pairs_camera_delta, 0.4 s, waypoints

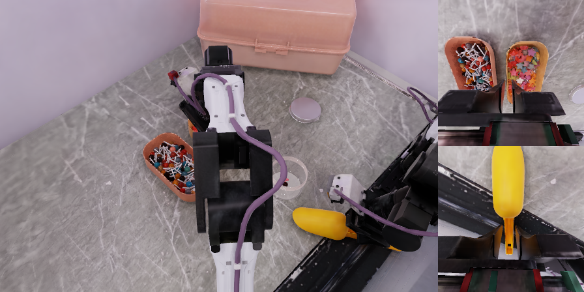R 301 181 753, -41 42 81, 31 -77 55, 34. L -30 -29 845, -32 22 92, 71 -59 39, 18. Camera 742, 0 -58 -81

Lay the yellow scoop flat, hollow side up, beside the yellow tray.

R: position x=-1 y=-1 z=+1 rotation rx=+0.0 ry=+0.1 rz=+0.2 grip=-34 | L: position x=+10 y=-25 z=-70 rotation rx=+6.1 ry=+6.2 rz=-3.7 grip=+33
